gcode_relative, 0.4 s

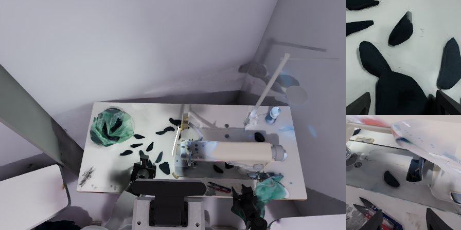R 277 -311 129, 85 23 -47, 26 -97 -1, 47. L 413 142 15, 74 -8 -67, -11 -99 0, 71. Camera 26 -19 1409, 44 2 -90, 3 -100 -1

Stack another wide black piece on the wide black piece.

T1 G91 G1 X0.0 Y0.0 Z0.0 A0.0 B0.0 C0.0 S47.0
T2 G91 G1 X0.4 Y0.3 Z-5.9 A0.1 B0.0 C-0.2 S72.0
